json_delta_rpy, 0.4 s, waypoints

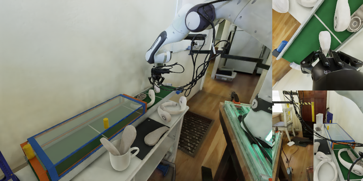R 539 -456 71, 0 3 -100, 90 43 2, 30. Camera 318 571 514, 33 -85 -42, -93 -36 0

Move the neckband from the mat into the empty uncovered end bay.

{"arm": {"position": {"x": 2.3, "y": -2.0, "z": 0.6}, "rotation": {"roll": -1.1, "pitch": -1.1, "yaw": 0.4}, "grip": 0.61}}
